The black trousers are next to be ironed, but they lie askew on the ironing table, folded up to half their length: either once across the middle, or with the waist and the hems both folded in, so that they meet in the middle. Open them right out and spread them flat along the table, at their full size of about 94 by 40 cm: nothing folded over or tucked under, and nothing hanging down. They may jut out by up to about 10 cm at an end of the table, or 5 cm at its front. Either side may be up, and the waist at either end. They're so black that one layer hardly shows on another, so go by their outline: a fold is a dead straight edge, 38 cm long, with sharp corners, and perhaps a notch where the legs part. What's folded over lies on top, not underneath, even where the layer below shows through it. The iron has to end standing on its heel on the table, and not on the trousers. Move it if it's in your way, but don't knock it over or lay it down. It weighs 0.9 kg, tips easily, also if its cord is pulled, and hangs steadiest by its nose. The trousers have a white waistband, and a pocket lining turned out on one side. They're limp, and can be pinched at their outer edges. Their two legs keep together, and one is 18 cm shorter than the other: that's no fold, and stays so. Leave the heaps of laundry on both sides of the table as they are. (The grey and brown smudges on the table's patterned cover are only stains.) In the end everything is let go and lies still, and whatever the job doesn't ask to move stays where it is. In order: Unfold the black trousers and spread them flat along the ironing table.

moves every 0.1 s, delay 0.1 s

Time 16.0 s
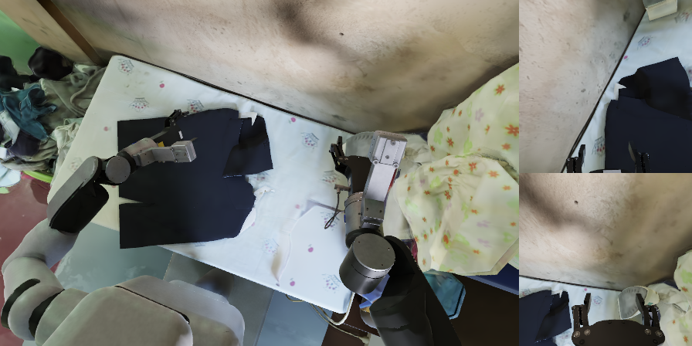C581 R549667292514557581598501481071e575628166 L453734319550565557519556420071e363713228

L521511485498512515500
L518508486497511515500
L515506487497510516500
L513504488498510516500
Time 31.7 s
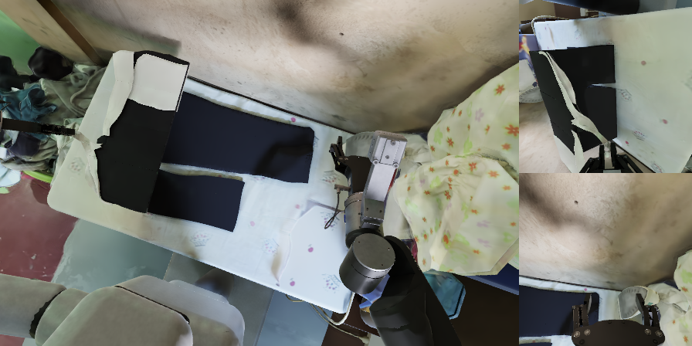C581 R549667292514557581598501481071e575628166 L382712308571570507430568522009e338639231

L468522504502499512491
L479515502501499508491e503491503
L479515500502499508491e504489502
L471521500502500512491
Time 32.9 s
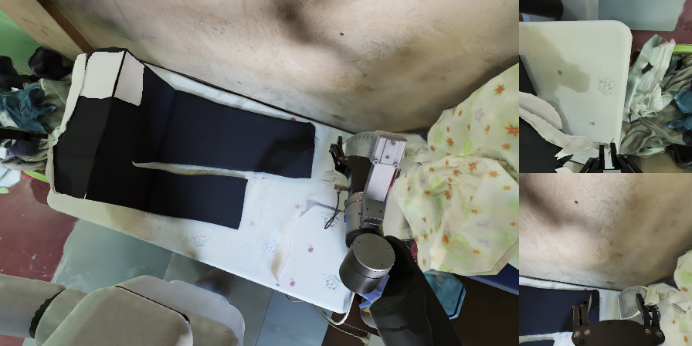C581 R549667292514557581598501481071e575628166 L351733311534592518408529527009e340635231

L479518496500500507491
L479519494500499506491
L474523496501500507491
L470527495500500508491
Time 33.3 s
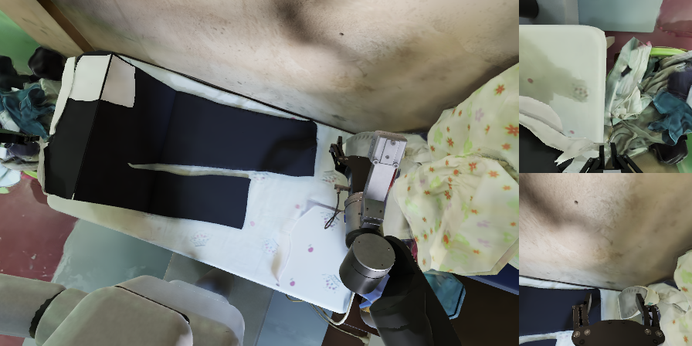C581 R549667292514557581598501481071e575628166 L340739311524595522406518528010e339637232

L481519496500500505491
L482519495500499504491
L476523496501499505491
L473526494500500505491
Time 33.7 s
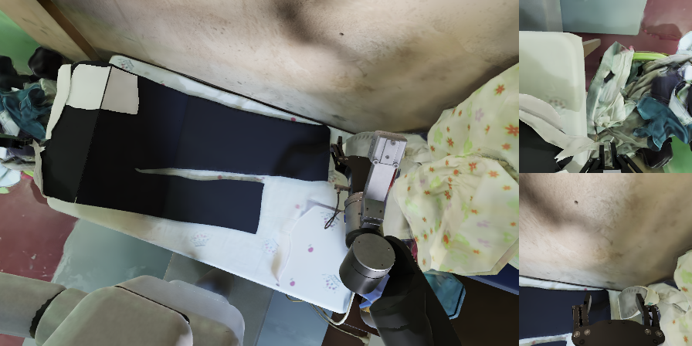C581 R549667292514557581598501481071e575628166 L331747311516596524404509527010e339640233

L481518495500500503491
L485515495500500502491
L486515495500500502491
L485515495
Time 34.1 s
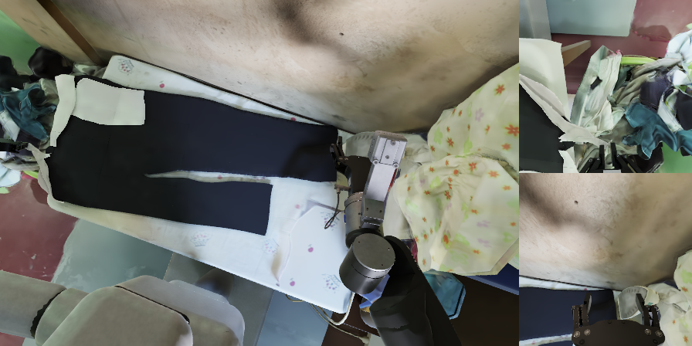C581 R549667292514557581598501481071e575628166 L323754310512596525404505527010e338643235

L487513495499500502491
L490510496
L492508496499500502491
L493508496
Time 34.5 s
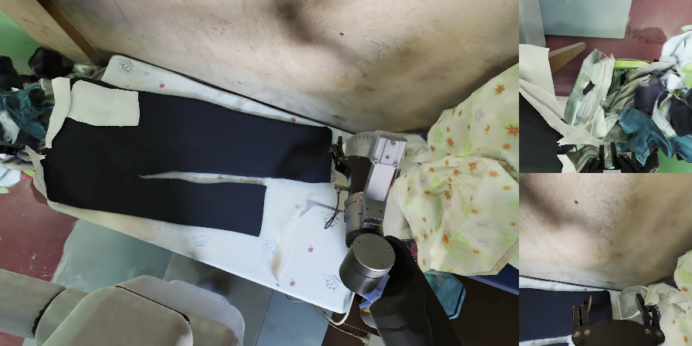C581 R549667292514557581598501481071e575628166 L319758310510596525404503527010e338647236

L493508496
L493507496500500501491
L493507496
L494506496
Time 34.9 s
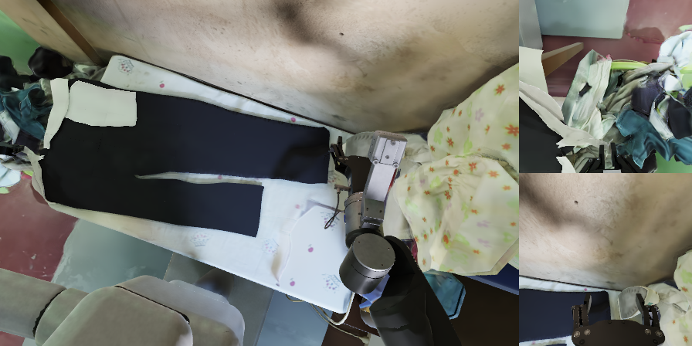C581 R549667292514557581598501481071e575628166 L317759310509596526404501527010e338648236

L497504496
L499503496
L499502496
L499502496
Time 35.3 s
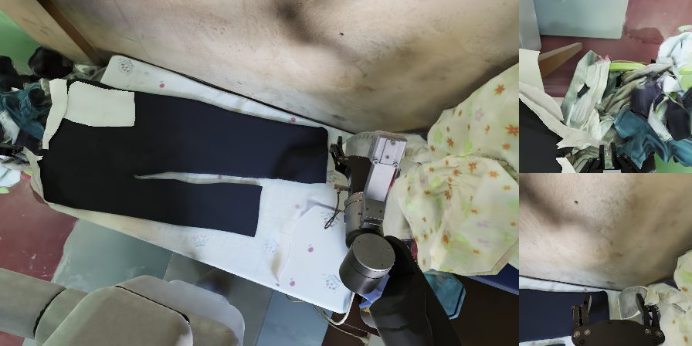C581 R549667292514557581598501481071e575628166 L316760309509596526404501527010e338649236

L499502497
L499501498
hold
hold
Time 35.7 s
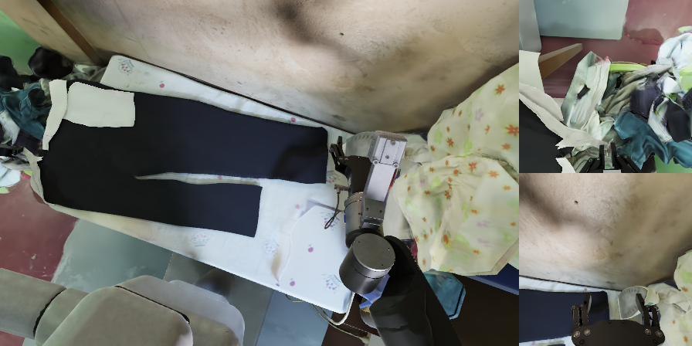C581 R549667292514557581598501481071e575628166 L316761309508596525404501527010e338649236

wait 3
L502500500499503501491
L504500501499507501491
L507500503500509500491
L507501503501509499491
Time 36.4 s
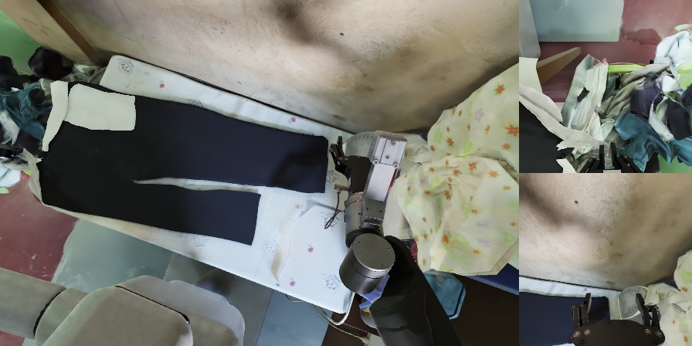C581 R549667292514557581598501481071e575628166 L316761308508597523406500534010e338649236

L506501502501509499491
L505500502500509500491
L504500502500505500491
L503500503
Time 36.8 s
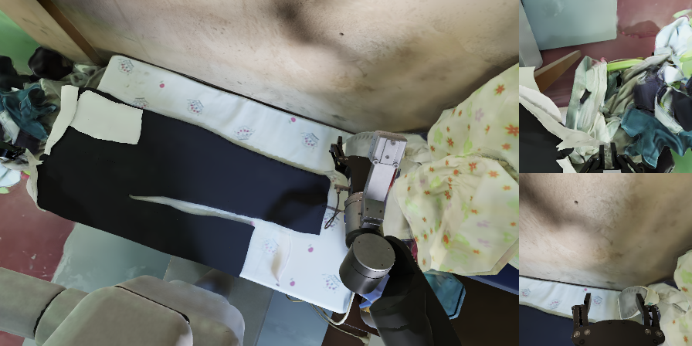C581 R549667292514557581598501481071e575628166 L318761309511597522411500545010e338650237

L502500502
L502500502
L502500502
L502500502
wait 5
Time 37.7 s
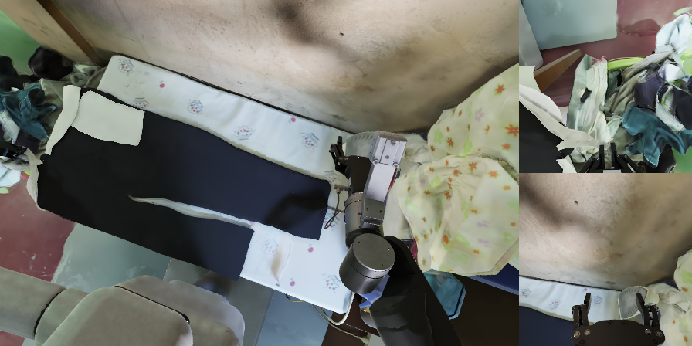C581 R549667292514557581598501481071e575628166 L318761309512597523411500546009e338650237

L514500496
L529500492500499500491
L533500488
L520500491
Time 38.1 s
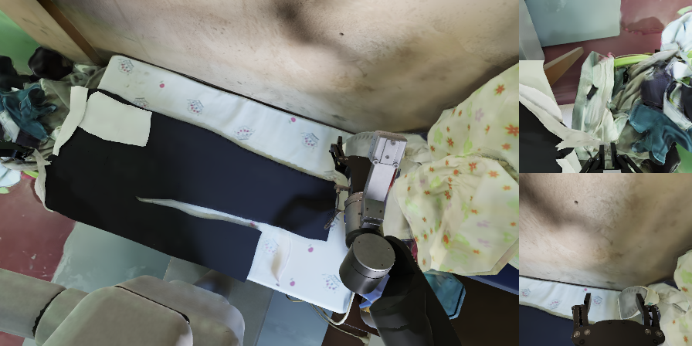C581 R549667292514557581598501481071e575628166 L326761308512597523410500544009e338647236

L516499493
L515499494500499500491
L517499495
L512499495
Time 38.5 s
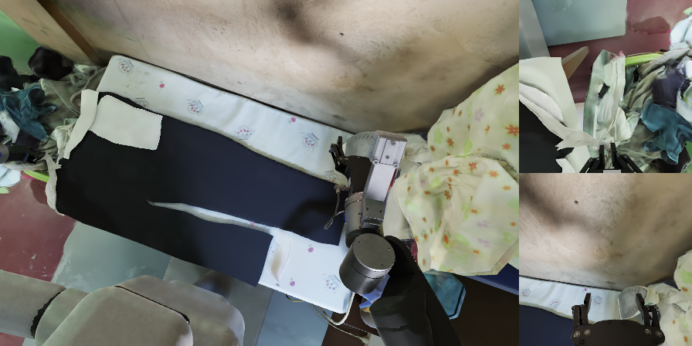C581 R549667292514557581598501481071e575628166 L333761306512597523410501544009e339643235

L510499496
L508499497
L507499497
L506499498
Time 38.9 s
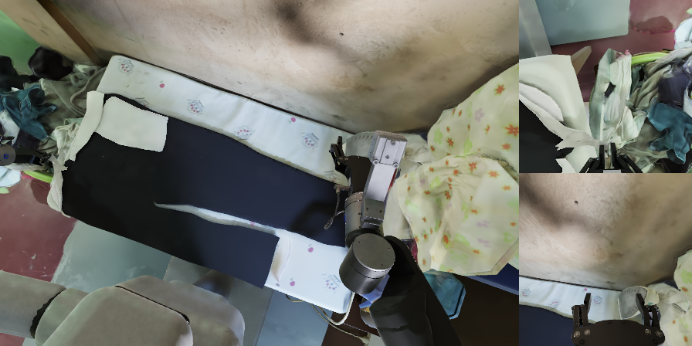C581 R549667292514557581598501481071e575628166 L337761304512597523410501544009e339641234

L506499497500499500491
L506499498
L503499498
hold
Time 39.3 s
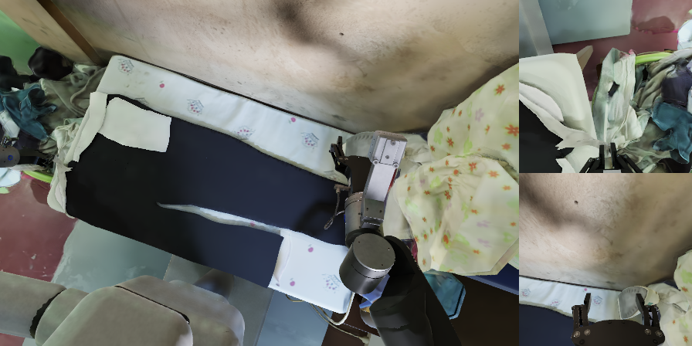C581 R549667292514557581598501481071e575628166 L340761304512597523410501543009e339640234

hold
hold
hold
L499499500500500501517
L499499500500500501518
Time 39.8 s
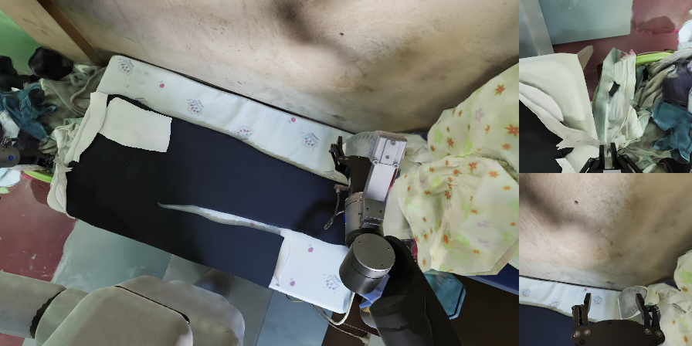C581 R549667292514557581598501481071e575628166 L340761303512597523410501543011e339640234

L499499500500500500514
hold
hold
hold
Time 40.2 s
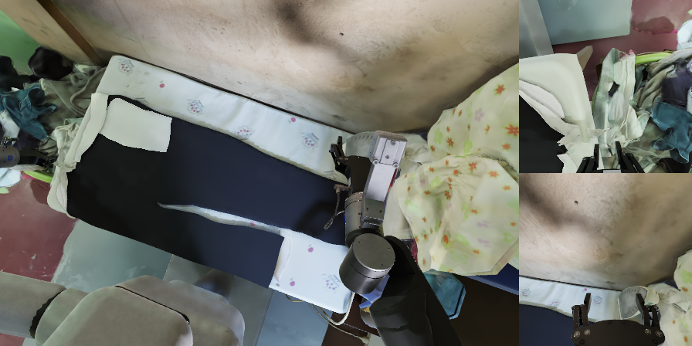C581 R549667292514557581598501481071e575628166 L340761303512597523410500543026e339640234

hold
hold
hold
hold
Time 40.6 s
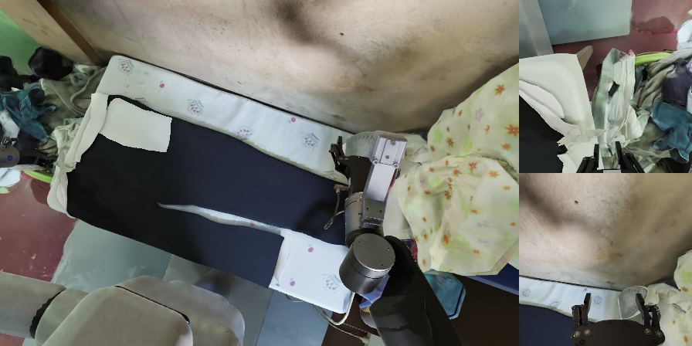C581 R549667292514557581598501481071e575628166 L340761303512597523410500543026e339640234

hold
hold
L499481502500500500520
L498462503500500499520
L499452511499498497512
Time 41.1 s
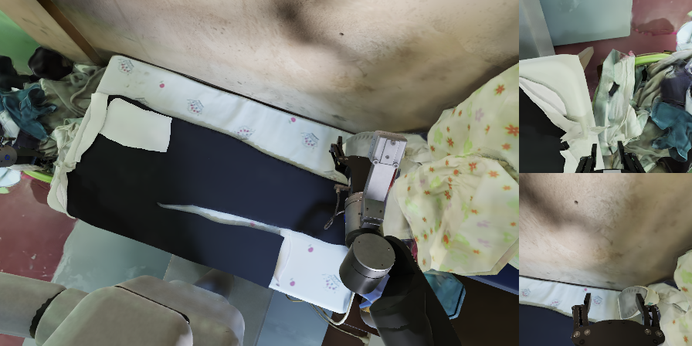C581 R549667292514557581598501481071e575628166 L340756303512597522410501543038e339638233

L501454514498496495500
L503456521498493492500
L503457523497491491500
L502475517499495495500
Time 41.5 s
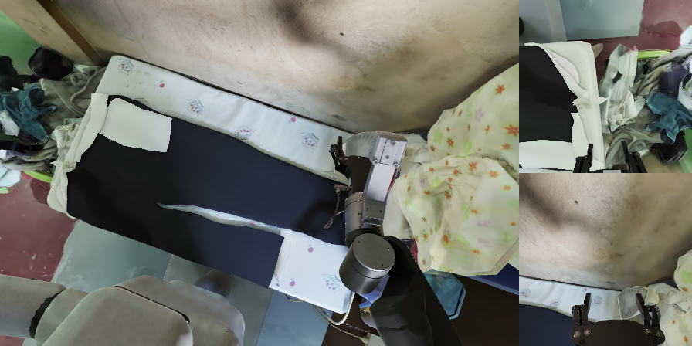C581 R549667292514557581598501481071e575628166 L340737308520596519407512536045e341632231

L501494507
L501503499
L501502499
L501502499
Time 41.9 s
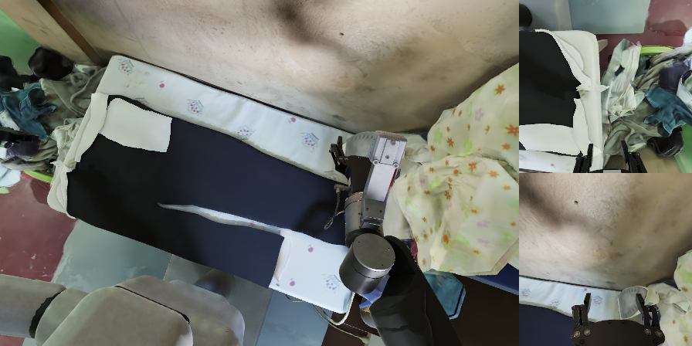C581 R549667292514557581598501481071e575628166 L340733312522596520407514533045e341633232

L501502499
L501502499
hold
hold
hold
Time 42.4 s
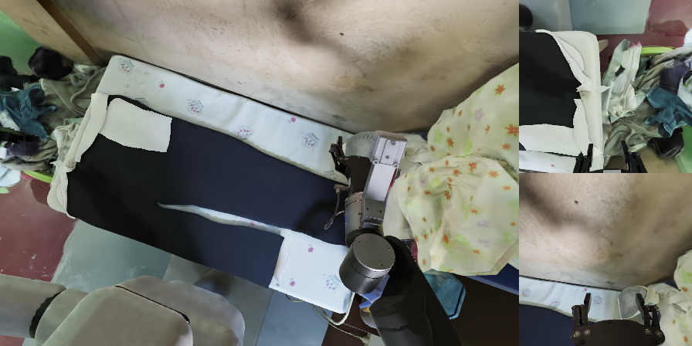C581 R549667292514557581598501481071e575628166 L340734311522596520407514533045e341633232

hold
hold
hold
hold
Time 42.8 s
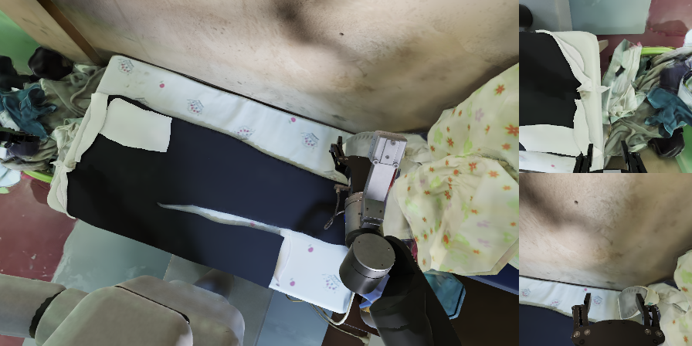C581 R549667292514557581598501481071e575628166 L341734311522596520407514533045e341633232

hold
hold
hold
hold
